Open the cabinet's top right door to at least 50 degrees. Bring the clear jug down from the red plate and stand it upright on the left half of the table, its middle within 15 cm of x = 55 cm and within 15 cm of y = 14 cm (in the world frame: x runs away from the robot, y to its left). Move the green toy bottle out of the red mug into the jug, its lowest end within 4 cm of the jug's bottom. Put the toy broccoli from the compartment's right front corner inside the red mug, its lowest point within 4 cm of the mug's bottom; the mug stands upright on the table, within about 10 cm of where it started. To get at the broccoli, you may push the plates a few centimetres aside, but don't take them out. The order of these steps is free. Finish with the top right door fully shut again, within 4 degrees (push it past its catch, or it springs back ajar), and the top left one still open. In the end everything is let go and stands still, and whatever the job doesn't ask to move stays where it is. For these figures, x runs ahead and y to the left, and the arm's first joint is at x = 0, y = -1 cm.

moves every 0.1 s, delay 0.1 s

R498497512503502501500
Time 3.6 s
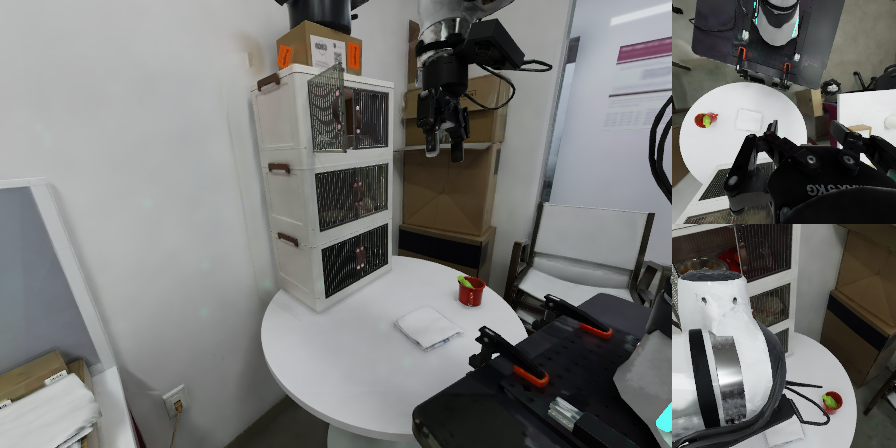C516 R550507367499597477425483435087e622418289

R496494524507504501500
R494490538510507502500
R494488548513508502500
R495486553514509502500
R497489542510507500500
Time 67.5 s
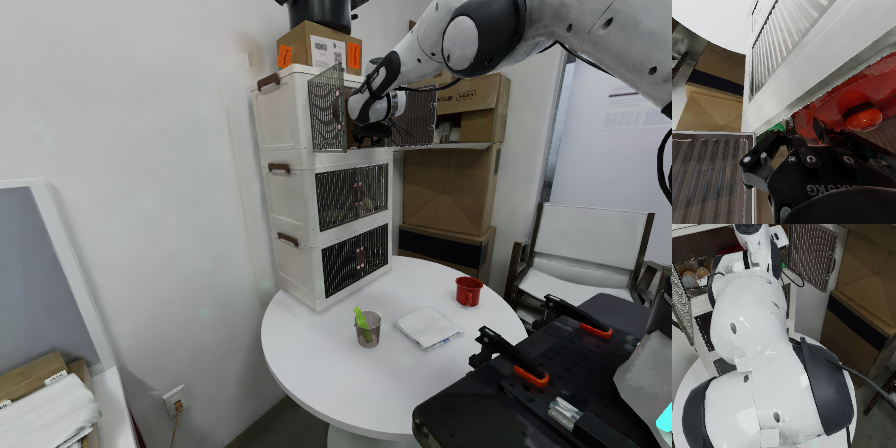C516 R529501524494573568402483509037e573454369

R483505494502502498500
R483505494502502498500
R483505494
R483505494
R483505494
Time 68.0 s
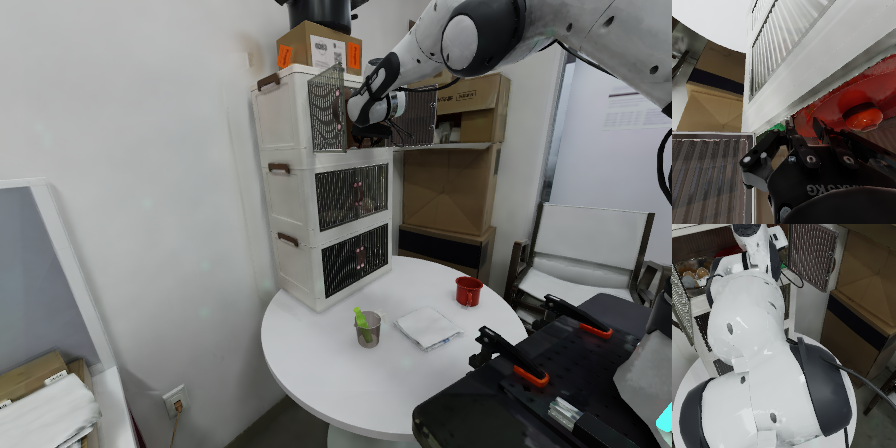C516 R529501523495573568402484510037e572454369

R483504494
R484504494
R490504497
R496503499
R502502501502501497500
R507501503502501496500
R507497502505497492500
R508492501507494488500
R508487498510490483500
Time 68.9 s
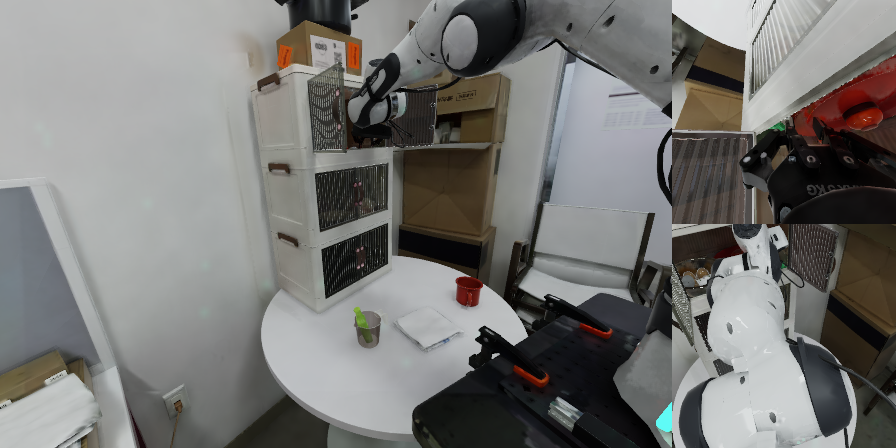C516 R529500524494570571401486506037e572453368

R507483495512488480500
R506485492511486477500
R505489491509486476500
R505493491508486475500
R506494493508485475500
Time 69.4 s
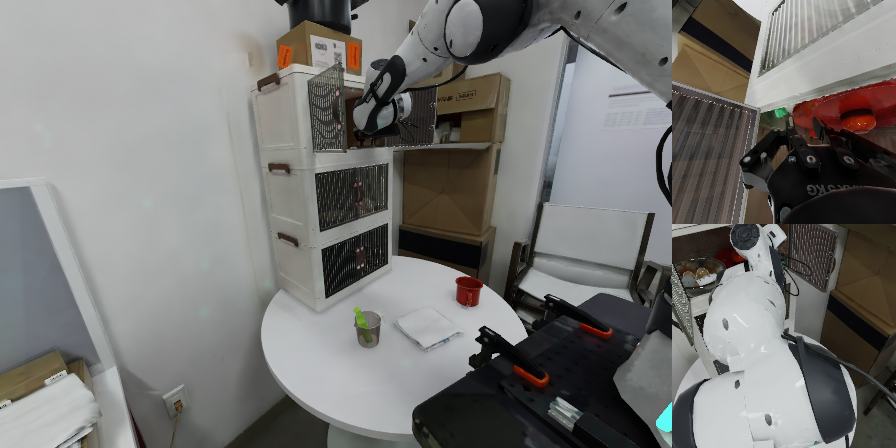C516 R531495524496561579401510488037e572450365

R507495495508486474500
R507496497507487474500
R508496500506488473500
R507496502506489473500
R505496503505492477500
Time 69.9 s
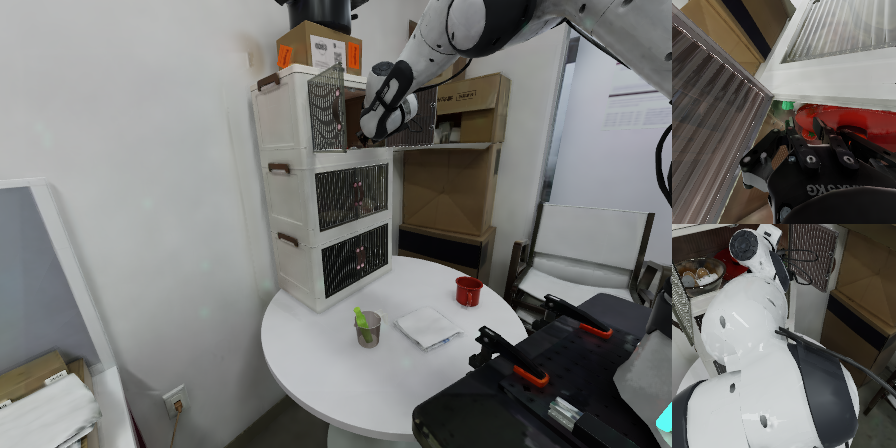C516 R534494524499555583412539473037e572448364

R504497503505494481500
R501498503504496485500
R500499504504497487500
R499499504504497489500
R499500505504498490500
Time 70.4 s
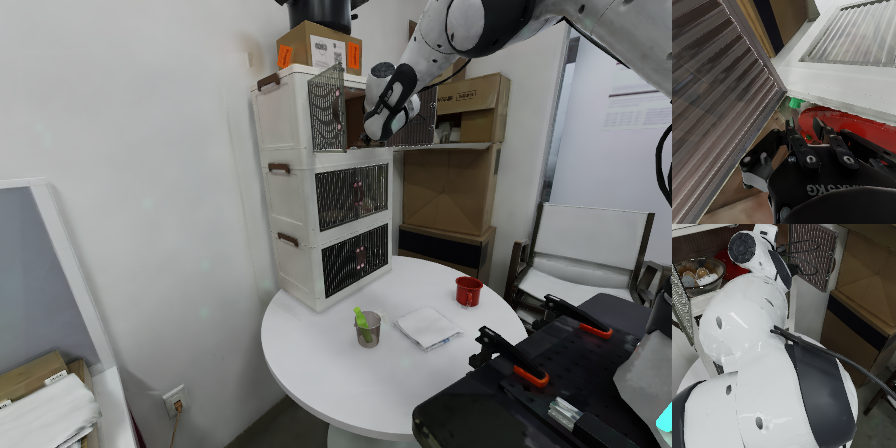C516 R535494524501553585421552468037e572448363

R499500505504498492500
R498500504504499492500
R497500504503499493500
R497500503503500494500
R497499503503500495500
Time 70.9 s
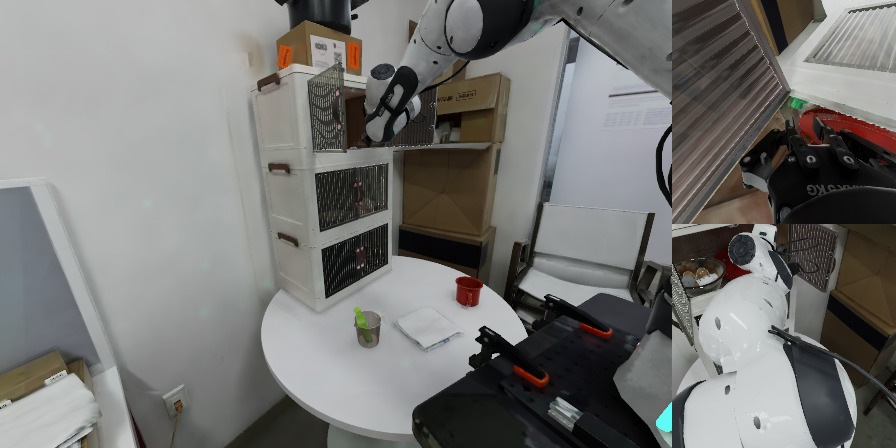C516 R536494524502552585423556468037e571448363

R497499503503500495500
R497499503502501497500
R497500503
R498499504
R499498504
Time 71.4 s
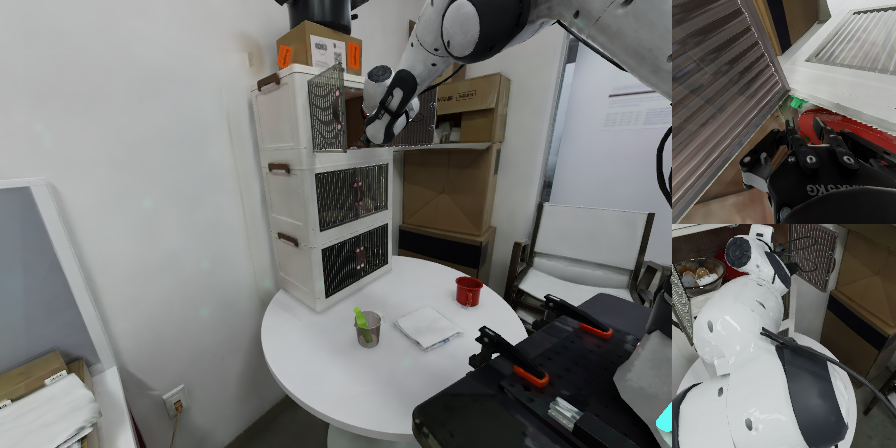C516 R535494525504551586426559468037e570449363

R500498503
R501499502
hold
R502500500
R502500500
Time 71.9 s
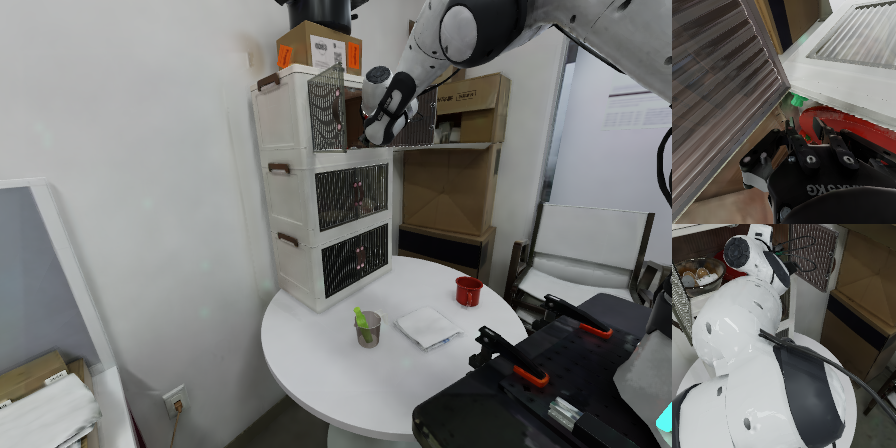C516 R535493525504550587426559469037e569450364

hold
hold
hold
hold
hold
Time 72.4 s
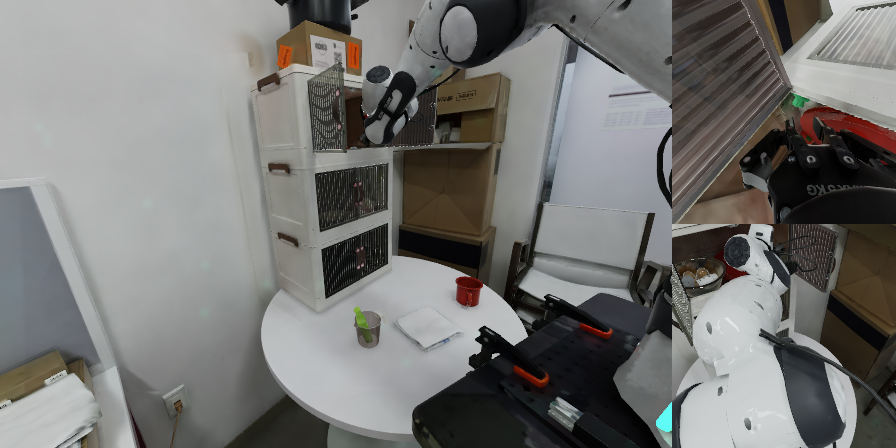C516 R535493526505550586426559470037e570450364

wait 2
R497501498499501505500
R496501497498503509500
R495501496496506516500
R495500494494508520500
R494499493492509524500
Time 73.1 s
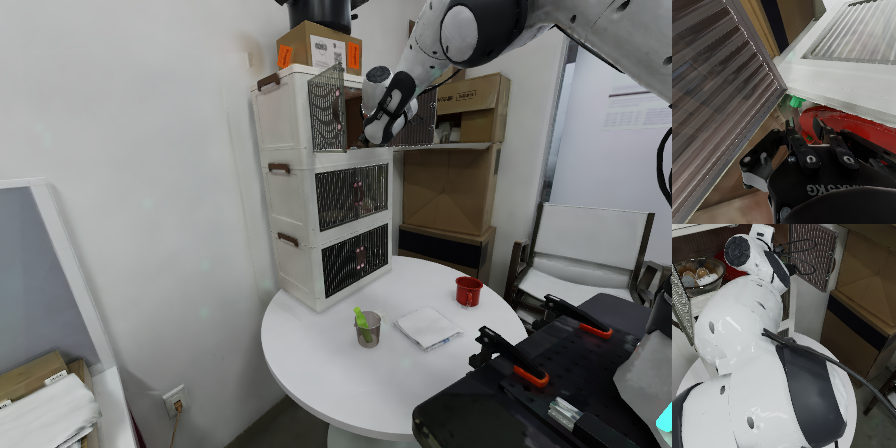C516 R534494525503552585418550472037e570450364

R494498492492510525500
R494499493491511525500
R495501495491512525500
R495503497491512525500
R495504499491512525500
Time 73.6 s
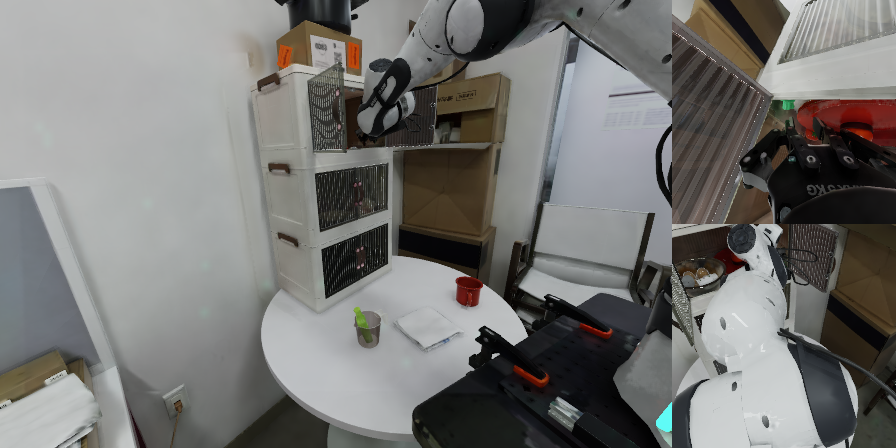C516 R533494524499560580404522482037e573449365

R495505500491512525500
R495505501491513525500
R495507502490512522500
R494510502490511519500
R493514503490510516500
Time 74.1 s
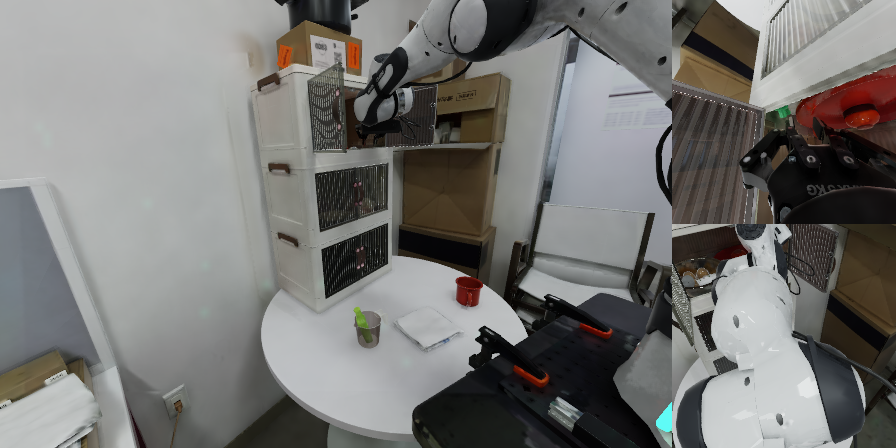C516 R533495524494568573400494497037e574450367

R493517505489509513500
R492518505490507511500
R492517506491506510500
R488512504495504508500
R485508501499502506500
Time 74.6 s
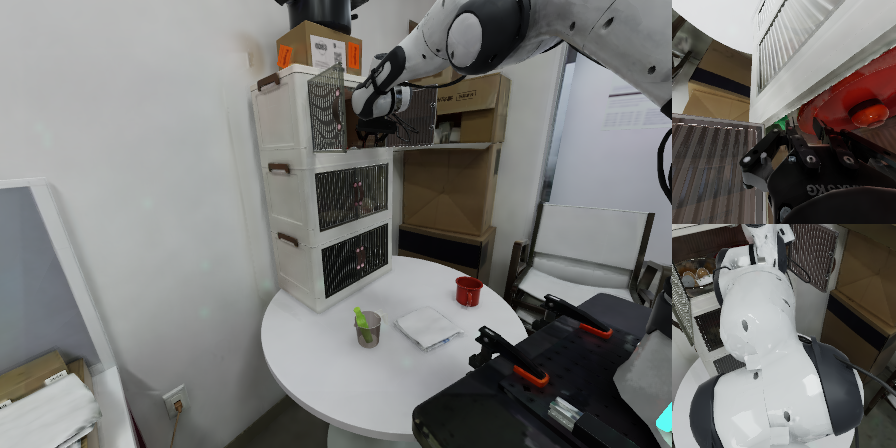C516 R533500525494576565402484509037e575454370

R482506498501500504500
R481505495502500504500
R482503494502499503500
R485504494502499503500
R488505494
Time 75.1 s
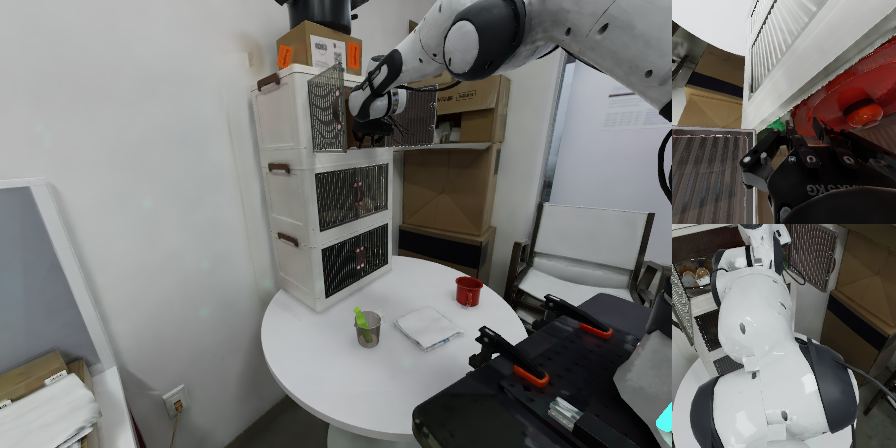C516 R529500525492575566402482509037e574456371

R488505493502500502500
R487504492
R486504491
R486504491
R486504491
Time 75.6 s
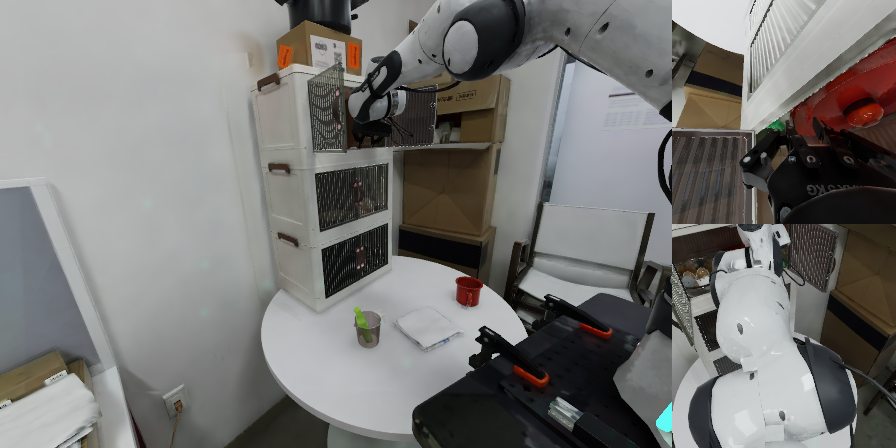C516 R529500525492574567402481510037e574456370

R486504491
R486504491
R486504491
R486504491
R493503493
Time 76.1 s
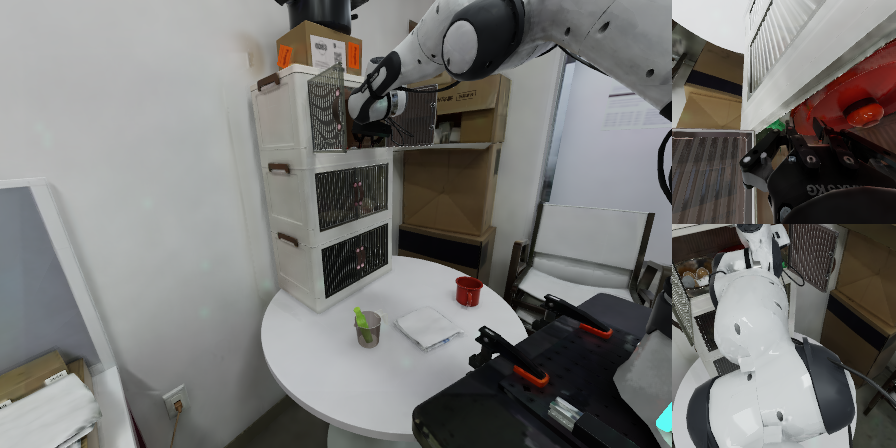C516 R529500525493573568402482510037e573455370

R500502494
R501499494502497499500
R503496494504495495500
R505491493506492489500
R506487492509489483500
